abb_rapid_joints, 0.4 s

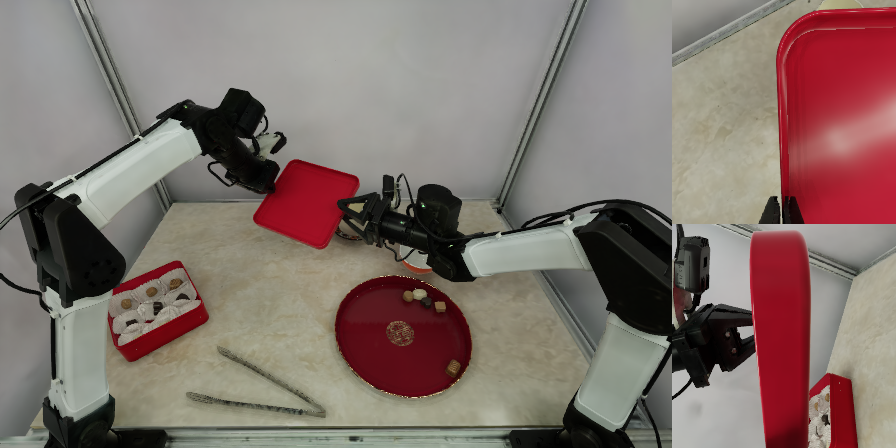R joints 39 102 57 44 -22 67, 364 -20 256, 49 87 -2, 32 -20 -93, 50. L joints -30 117 125 -64 0 0, 444 151 262, 49 -27 -83, -49 -87 0, 2. Camera -166 0 666, 77 0 -64, 0 -100 -1
T_ROB_R: MoveAbsJ [39.0,101.8,57.4,43.7,-21.7,67.4], vmax, fine, tool0;
T_ROB_R: g_MoveTo 50.2;
T_ROB_L: MoveAbsJ [-30.1,116.7,125.4,-64.4,-0.2,-0.2], vmax, fine, tool0;
T_ROB_L: g_MoveTo 1.8;

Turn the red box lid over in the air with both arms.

T_ROB_R: MoveAbsJ [39.2,102.1,57.4,43.6,-21.4,67.7], vmax, fine, tool0;
T_ROB_R: g_MoveTo 0.0;
T_ROB_L: MoveAbsJ [-30.1,116.7,125.4,-64.5,-0.2,-0.2], vmax, fine, tool0;
T_ROB_L: g_MoveTo 0.0;
